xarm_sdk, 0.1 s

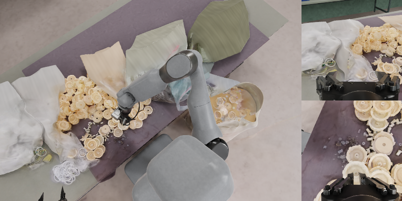R 386 11 59, -10 32 -94, 96 29 -1, 12. L 303 449 243, 78 -30 -56, -37 -93 -2, 88. Camera 121 6 1201, 23 -19 -95, -64 -77 0
right.set_servo_cartesian([385.9, 10.6, 58.6, -179.7, -19.7, 106.8])
right.set_gripper_position(112)
left.set_servo_cartesian([303.5, 448.5, 243.4, -177.8, -56.2, -23.5])
left.set_gripper_position(850)

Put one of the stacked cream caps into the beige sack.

right.set_servo_cartesian([385.8, 12.4, 73.4, -179.8, -19.9, 106.9])
right.set_gripper_position(25)
